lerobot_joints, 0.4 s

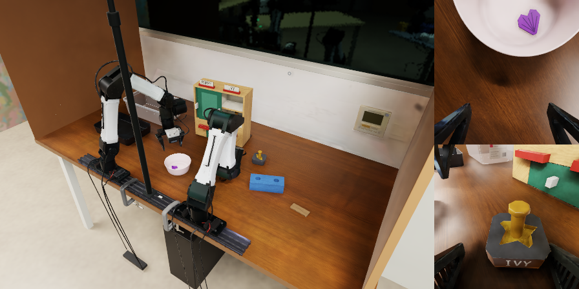R joints 6 127 29 68 -52 -24, 341 -77 16, 44 84 -30, 88 -47 0, 91. L joints -17 103 64 -53 14 102, 268 118 55, -13 -23 -97, -87 50 0, 81. Camera -598 -742 901, 67 47 -57, 57 -82 -1
{"right_j1.pos": 6.3, "right_j2.pos": 127.2, "right_j3.pos": 29.1, "right_j4.pos": 68.0, "right_j5.pos": -52.3, "right_j6.pos": -24.1, "right_grip.pos": 99, "left_j1.pos": -17.2, "left_j2.pos": 103.0, "left_j3.pos": 63.5, "left_j4.pos": -53.1, "left_j5.pos": 13.9, "left_j6.pos": 102.0, "left_grip.pos": 88}

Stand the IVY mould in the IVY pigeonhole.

{"right_j1.pos": 6.3, "right_j2.pos": 127.1, "right_j3.pos": 30.5, "right_j4.pos": 68.4, "right_j5.pos": -50.7, "right_j6.pos": -22.1, "right_grip.pos": 99, "left_j1.pos": -17.2, "left_j2.pos": 103.0, "left_j3.pos": 63.5, "left_j4.pos": -53.1, "left_j5.pos": 13.9, "left_j6.pos": 102.0, "left_grip.pos": 88}
